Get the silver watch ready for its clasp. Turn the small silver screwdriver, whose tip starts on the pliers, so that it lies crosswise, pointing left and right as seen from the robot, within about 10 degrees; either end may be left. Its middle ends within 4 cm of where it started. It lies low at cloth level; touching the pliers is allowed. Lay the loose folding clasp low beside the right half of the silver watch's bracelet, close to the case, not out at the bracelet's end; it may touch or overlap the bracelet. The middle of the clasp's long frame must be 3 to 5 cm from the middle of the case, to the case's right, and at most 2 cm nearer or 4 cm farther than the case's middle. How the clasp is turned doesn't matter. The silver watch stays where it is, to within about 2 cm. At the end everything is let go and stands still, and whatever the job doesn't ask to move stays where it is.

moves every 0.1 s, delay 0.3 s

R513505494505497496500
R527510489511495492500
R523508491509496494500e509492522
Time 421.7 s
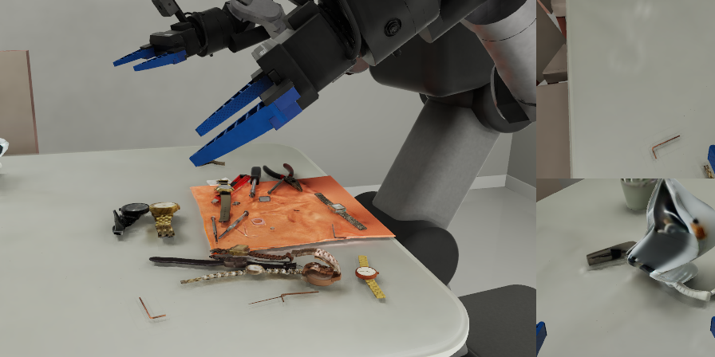C519 R429529514422527444441500581101e548523550 L485531367420559493492501600101e585521405

R523508491509495494492e507490527
R530514489512493492492
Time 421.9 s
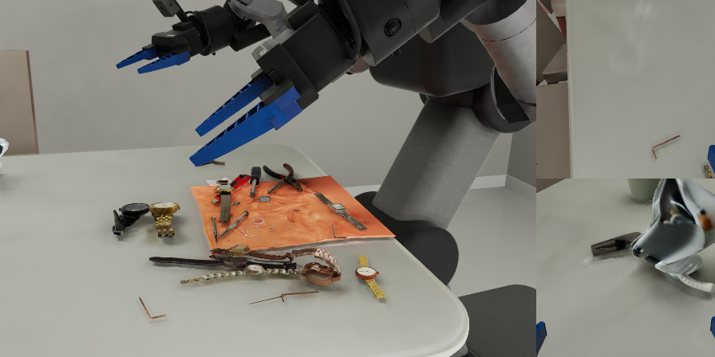C519 R435532511426537443438498579101e550522553 L485531367420559493492501600101e585521405

R523508490509495495495
R523507490509496494494e500494515
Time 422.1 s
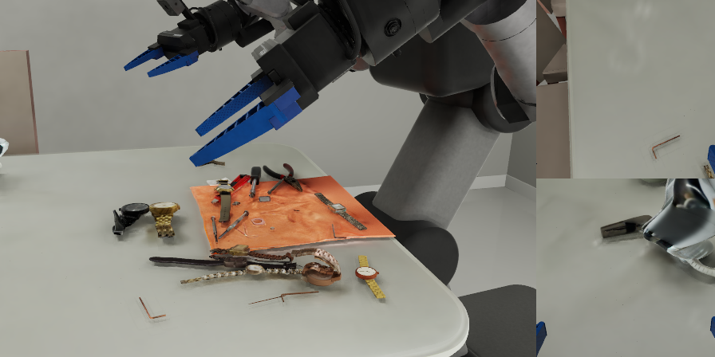C519 R440534510431545444435496576096e551520557 L485531367420559493492501600101e585521405

R529510488511495491495e496493518
R523508490509494494500
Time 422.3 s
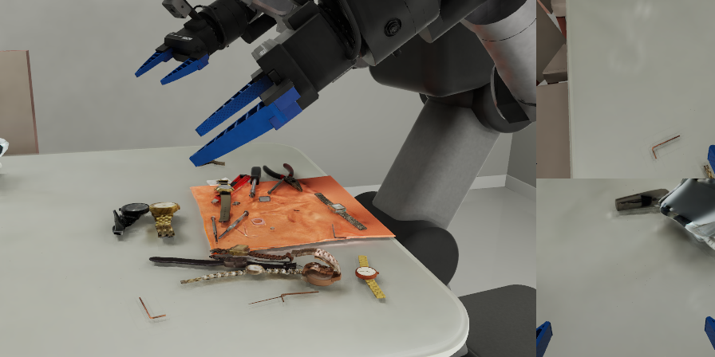C519 R444535508434550444433494574093e551519559 L485531367420559493492501600101e585521405

R522508490509495495495
R528510488511494492500
